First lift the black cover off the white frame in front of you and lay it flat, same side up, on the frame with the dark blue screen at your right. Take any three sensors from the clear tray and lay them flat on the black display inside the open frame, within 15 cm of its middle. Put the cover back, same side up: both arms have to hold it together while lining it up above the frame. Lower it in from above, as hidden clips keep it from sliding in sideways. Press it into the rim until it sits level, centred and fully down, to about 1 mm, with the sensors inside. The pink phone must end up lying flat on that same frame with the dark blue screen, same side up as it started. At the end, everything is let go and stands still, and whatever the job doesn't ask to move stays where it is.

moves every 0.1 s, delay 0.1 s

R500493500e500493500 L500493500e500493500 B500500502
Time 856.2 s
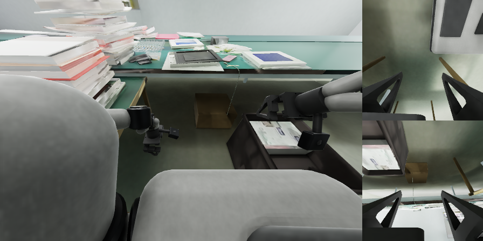C546 R576562316495583555400495498090e619558232 L471617317501600495501495400089e415528267

R501486500e500487499 L498485501e500485499
R501484500e499484499 L498481503e499481500
R502487499e499482497 L498480504e498481501
R502481499e498479496 L498478503e498478501
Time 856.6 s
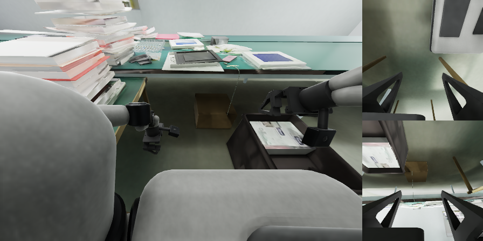C546 R575558316495583555400496497090e619555232 L471613316501600495501495400090e415525267

R502478499e499478498 L498476503e498476501
R503479500e499478497 L498477503e498477501
R502478500e499476496 L497477502e498476501
R501477499e499477498 L497476502e498476501
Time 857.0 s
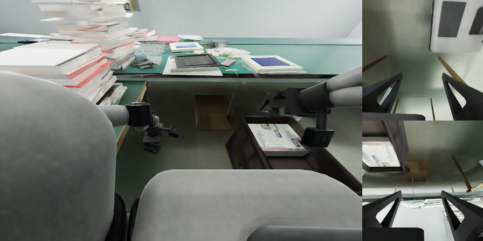C546 R576562319496583555400495499090e618558234 L472616320501600495500495400090e415528272

R502475500e499478498 L497475504e498476500
R503477500e499479498 L498477503e498478501
R502479500e499478497 L498476502e498476501
R502476500e499477498 L498475502e499476501
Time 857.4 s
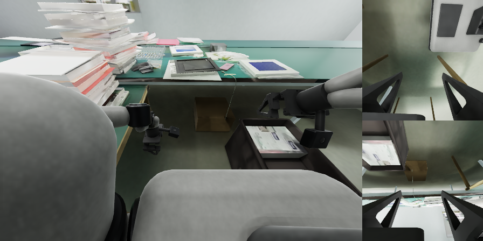C546 R574557316495584554400495498090e618553232 L470612317501600494500494400090e414524268

R503476500e499478497 L498477503e498477501
R503479499e499477497 L499477502e498476502
R502478499e499477497 L498476502e498476501
R502478500e499478497 L497477503e498477501
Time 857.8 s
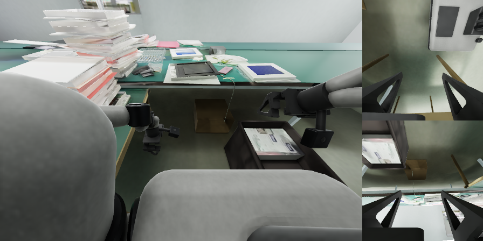C546 R571561315495584555400495499090e614557230 L467615316501600494500494400090e410527268

R502478500e499476496 L498476502e498476502
R502477499e499477497 L499475503e498476502
R503475500e499478498 L499475504e499476501
R503477500e499479497 L499476504e498478501
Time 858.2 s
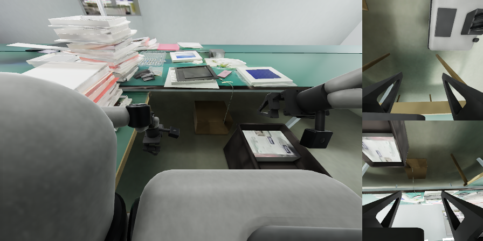C546 R572556317495583555400495498090e616552233 L468611317501600494501494400090e412522268

R502479499e499477498 L498476502e498477501
R501476500e499477498 L498476502e498476501
R502477500e499478497 L498477502e498477501
R502479499e499477497 L499476501e498476502
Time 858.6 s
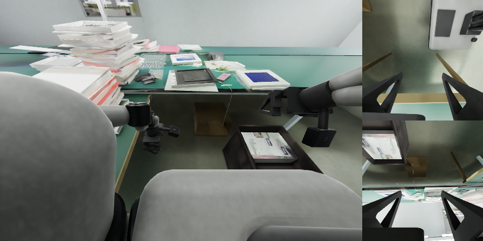C546 R573556319495583555400496498090e616554235 L469612320501600495501495400090e413524271

R502478499e499477498 L499476501e498476501
R503478500e498478496 L499477502e498478502
R502478500e499476497 L499476502e498477502
R502483499e499482497 L499481502e498481501
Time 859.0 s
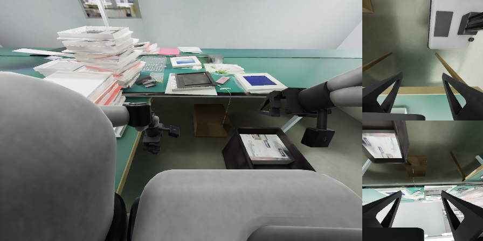C547 R575558317495584555400495498090e618555233 L471613318501600494500494400090e415525269

R503487500e499490498 L499487502e499487501
R502493500e499496498 L498494502e499494500
R502498500e499499498 L498497502e498497500
R503498500e499500498 L498497502e499498501
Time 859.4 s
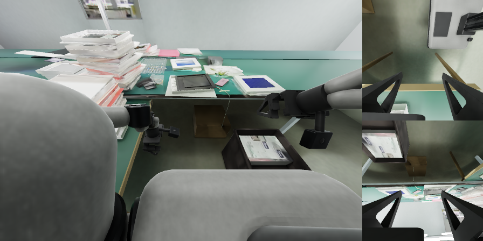C546 R578562320495584554400496498090e621558236 L474617321501600494501494400090e418528272

R503497501e499499498 L499497502e499498501
R502498501 L499498501
L500498501
L499498501
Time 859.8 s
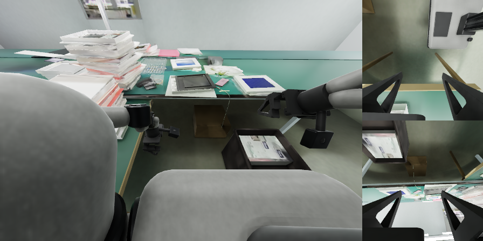C546 R579562320495584555400495499090e621558236 L474617321501600494501494400090e418528272

L499498501
L499498501
L499498501
L500498500
R500498500
R500498500
R500498500
hold
R501498500
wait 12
R501500498502499502500 L498496504501498499500
R503502497503498505500 L496492507502496498500
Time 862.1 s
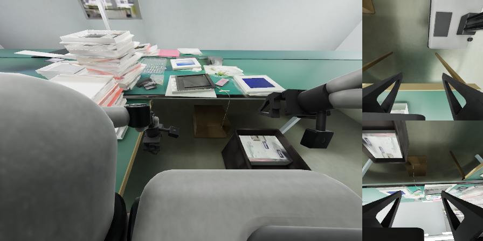C546 R579562320494583555400494498090e621559235 L473616321502600495501495400090e417528271

R508506496507496510500 L492484515504490495492
R509509494510494513500 L490481517504487493492
R508512501509494517500e483545492 L486478522506485492489e500478487
R503512510508494519500e483549508 L485478522506483491493e501477487
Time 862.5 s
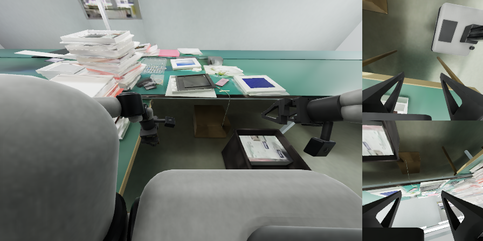C546 R582566319477576561403479490090e617567229 L471610328510599501515500401079e416525268

R493510524508493519500 L480473529507482493489
R485511533506492518500 L481470532508483493493
R476515538503491514500 L484474527507483492489
R472511540503490510500e497513538 L482475526507482492492
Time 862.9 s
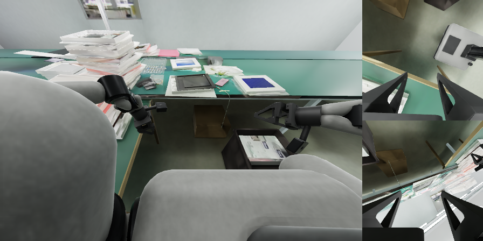C546 R579575329452564561413455480090e612583237 L466600337521597513538504408065e416518264

R465510539501488504500e505499541 L482474528507482492488
R461511538499487500500 L482473528507482491493
R459507535498487496500 L482472528507483491489
R460504533498487494500 L481472528507483492493
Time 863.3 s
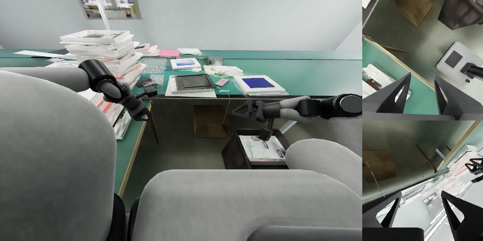C546 R566583342440562551420449468090e612586251 L461592346527593526558506419051e416516261

R463501528497488491500e515455548 L482472528508482492488
R465498524495488489500e512447548 L484472527508482492492
R472494518494489486500 L483472527507483492489
R475491515493491484500 L482471529507483492493
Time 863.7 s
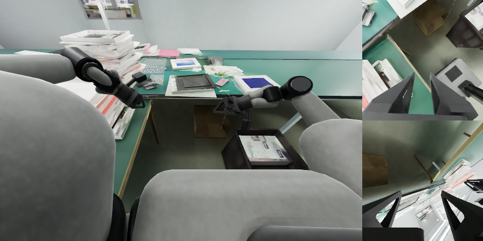C546 R548589352440574530422454457090e616569273 L454580358530585543578504438033e416514260

R476486506493493483500 L485475525506485492491
R476482499492494482500 L489479521506487493495
R479480492493498481500 L494485515504492496500
R480480488494501480500 L495488511503495497500
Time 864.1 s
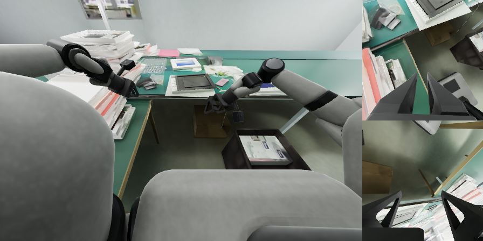C546 R539590351458590511416467457090e612547288 L448572366528579555589500455022e417513260

R479481479495505479488 L498492507502497498500
R479484475496508478488 L498495504
R481486472498508481463 L499497503
R481488473500508484470 L499497503
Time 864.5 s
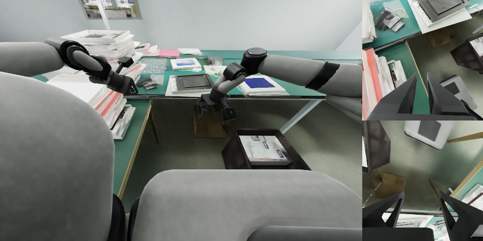C546 R532586341487599504406489467070e605527293 L447571367527577557591499458022e417513261

R487493479500506489473 L499497503
R491495486500503493491 L499497503
R496496494500502497500 L499497502
R498497496e497490498 L499497501
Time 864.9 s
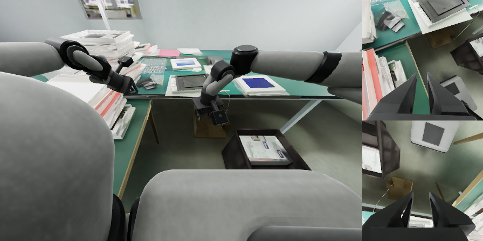C546 R527584335501600504403502475035e601521293 L447571368527577557591499458022e417513261

R499498498e497491498 L499498501
R498497499
R499497500
R498498499
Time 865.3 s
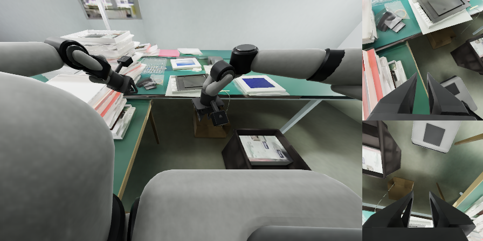C546 R527584334502600504403503475035e601519293 L447570368527577558591499458022e417513261

R498498499
R499498499
R499498499
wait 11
B505500500
B510499499
B515499498
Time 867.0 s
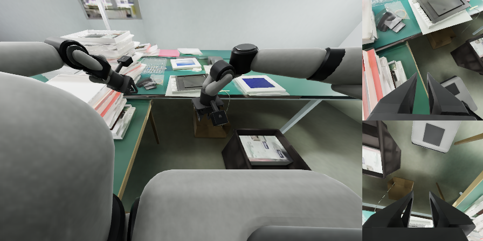C546 R527584334502600504403503475035e601519293 L447570368527577558591499458022e417513261

B518499498
B520498498
B520498498
B520497497
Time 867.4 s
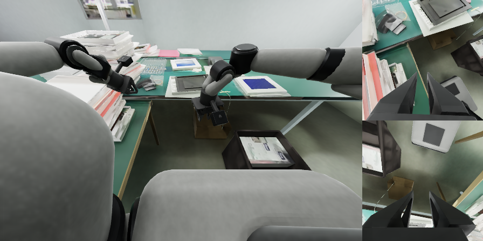C546 R525582333502600504403503475035e599517292 L445569367527577558591499459022e415512260

B520497497
B519497498
B519497498
B519498498
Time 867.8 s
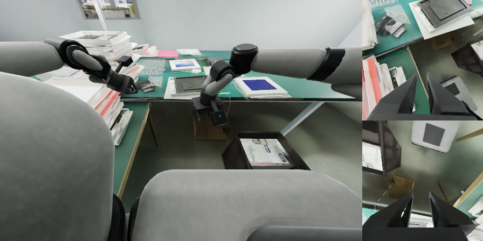C547 R523584331502600504403503475035e597519291 L443570365527577558591499459022e413513257

B519498497
B519498497
B520497498
B520497498
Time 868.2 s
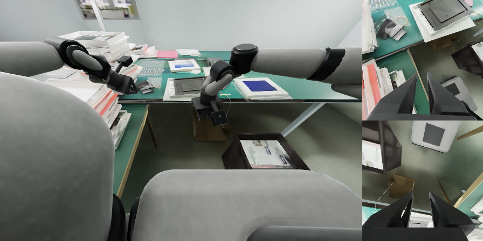C546 R527582332502600504403503474035e601516292 L447568366527577558591499459022e417511258

B520497498
B520497497
B519498497
B519498497
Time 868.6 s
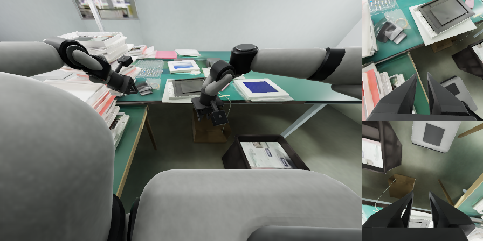C546 R527583331502600504403503475035e600517290 L447569366527577558591499458022e416512258

B519498498
B519497498
B519497498
B519497498
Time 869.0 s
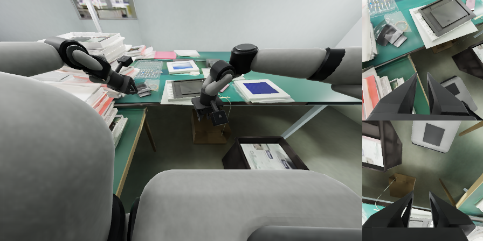C546 R524584330502600504403503477035e597518288 L445570365528577557590499457022e413513259

B519498497
B520498497
B520498497
B520497498
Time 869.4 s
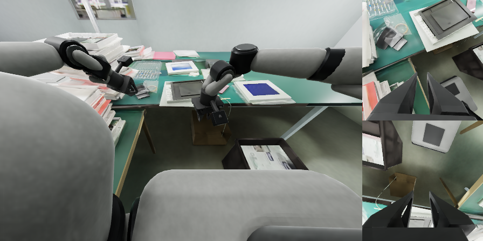C547 R525585329502600504403503476035e598519287 L445571364528577558590499457022e414514257

B520497498
B519497498
B519497498
B519498497
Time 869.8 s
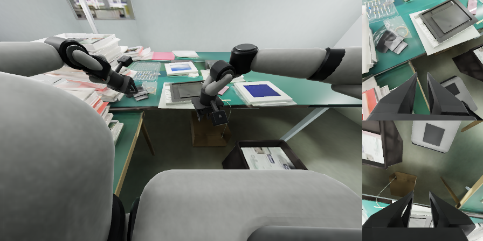C545 R524581331502600504403503476035e597515289 L444567366528577558590499457022e413510259

B519498497
B519498498
B519497498
B520497497
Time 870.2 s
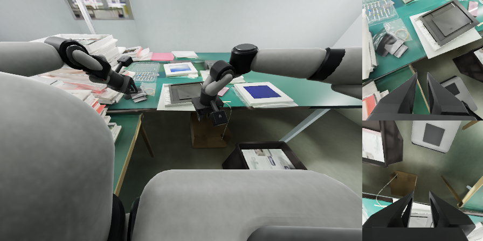C546 R522587333502600504403503476035e596521292 L443573368528577558591499458022e412516261

B520497497
B520498498
B520498498
B519498498
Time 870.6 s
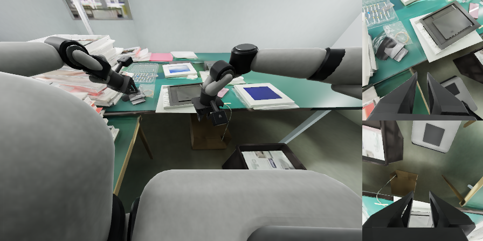C546 R522584331502600504403503476035e596519290 L443570366528577558591499458022e411513259

B519497497
B519497497
B519497497
B520497498
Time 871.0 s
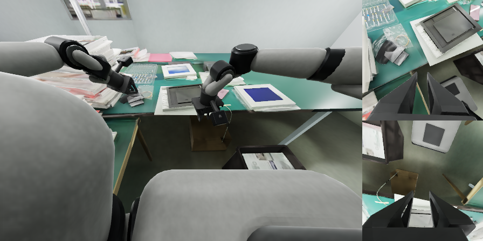C546 R525581329502600504403503476035e598515287 L446567364528577558591499458022e414510257

B520498498
B520498498
B520498497
B519498498
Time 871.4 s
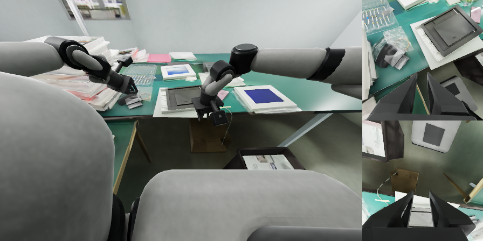C546 R524580330502600504403503477035e597515288 L444566366528577557590499457022e412509259

B519497498
B519497498
B519497497
B520497497
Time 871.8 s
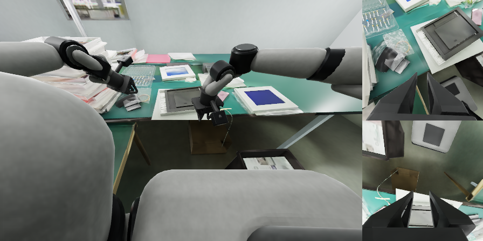C546 R524582330502600504403503475035e598517289 L444569365527577558591499458022e414512257

B520498497
B520498498
B519498498
B519497497
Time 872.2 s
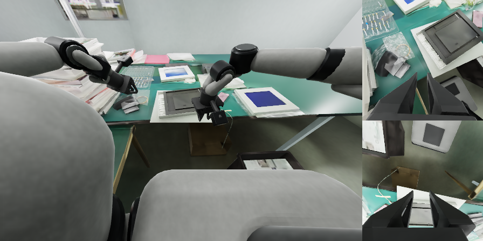C546 R526583329502600504403503476035e600518287 L447569363527577558591499458022e416512256

B519497497
B519497497
B520498498
B520498498
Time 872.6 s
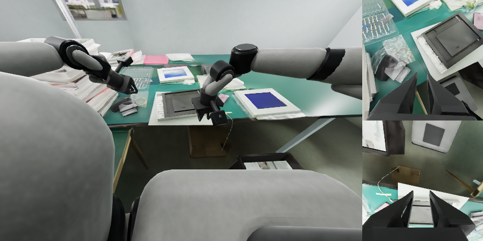C546 R524582330502600504403503474035e599516290 L444568363527577558591499459022e415511256

B520498498
B520498498
B519497497
B519497497
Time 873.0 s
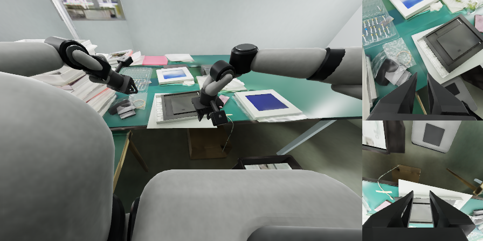C547 R526584328502600504403503477035e599519285 L447571364529577557590499456022e414514258

B519497497
B519498498
B519498498
B520498498
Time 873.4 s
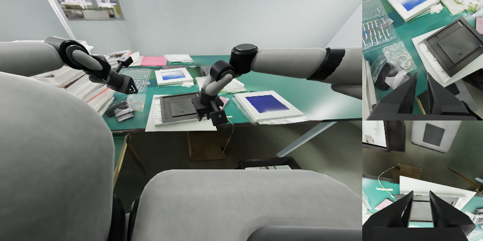C546 R524582332502600504403503474035e598517292 L444568366527577558591499459022e415511258

B520497498
B520497497
B520497497
B519498497
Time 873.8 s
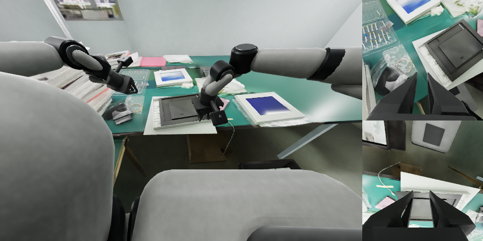C546 R525581332502600504403503474035e599515292 L445567366527577558591499459022e416510258

B519498498
B519498498
B519498498
B519497498
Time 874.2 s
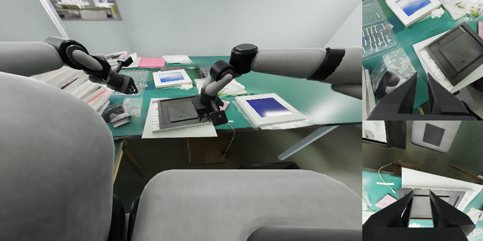C546 R525584329502600504403503475036e599519288 L445570363527577558591499458022e415513256

B520497497
B520497497
B520498498
B520498498
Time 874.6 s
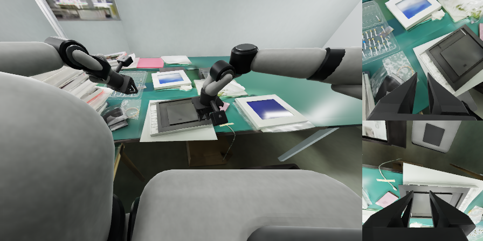C546 R525586329502600504403503476036e598521287 L445572364528577558591499458022e414515257

B519498498
B519498497
B519497497
B519497497
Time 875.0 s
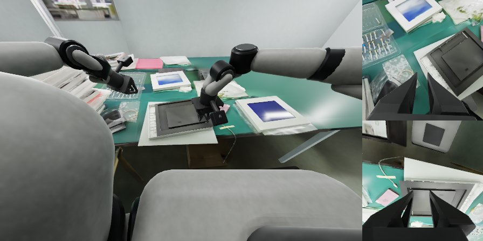C546 R525584328502600504403503476036e599519287 L446570363528577558591499458022e415513256

B520497498
B520498498
B520498498
B519498498
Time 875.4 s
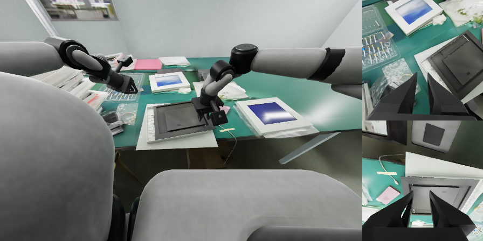C546 R525582331502600504403503476036e598517289 L446569366528577558590499457022e414512259

B519498497
B519497497
B519497498
B520497498
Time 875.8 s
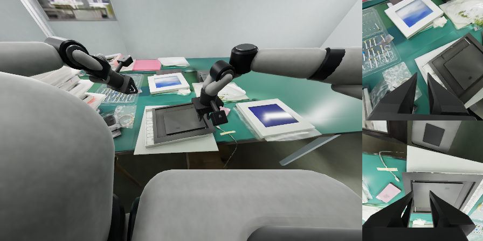C546 R528586330502600504404503473036e603520291 L448572363526577559592499461022e420515255

B520498498
B520498497
B519498497
B519498497
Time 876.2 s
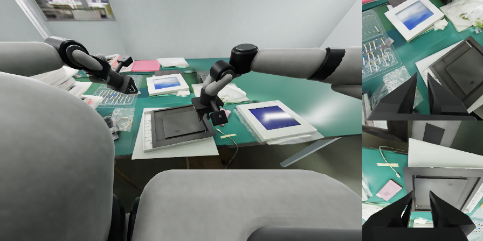C546 R522582330502600504403503476036e595516288 L443568366528577557590499457022e411511259

B519497497
B519497498
B520497498
B520498498
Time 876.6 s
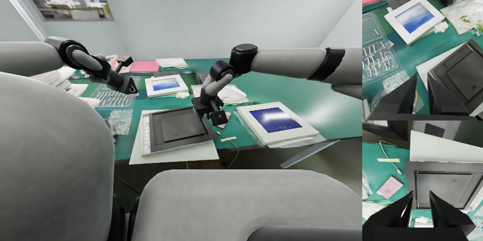C546 R524581334502600504403503475036e598516293 L444567368527577558591499459022e414510260

B520498498
B520498498
B519498497
B519497497
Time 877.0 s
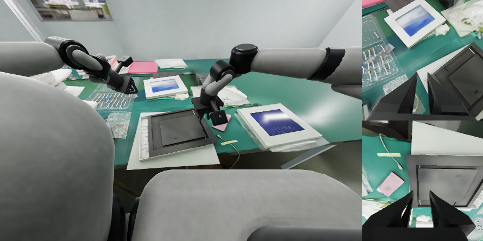C546 R524582325502600504403503476036e598517283 L445568360528577558590499457022e413511253

B519497498
B519497498
B520498498
B520498497
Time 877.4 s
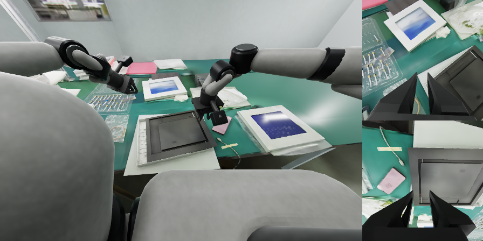C546 R522583330502600504403503476036e595517289 L442569365528577558591499458022e411512258

B520498497
B520498498
B519498498
B519498498
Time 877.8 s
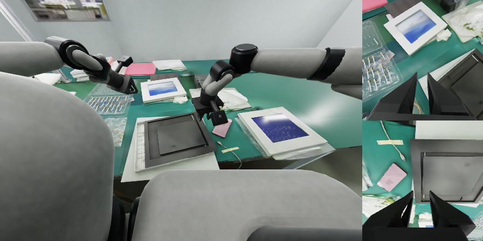C546 R522582330502600504403503476036e596517289 L443569365527577558591499458022e412512258

B519497497
B519497497
B520497497
B520498498
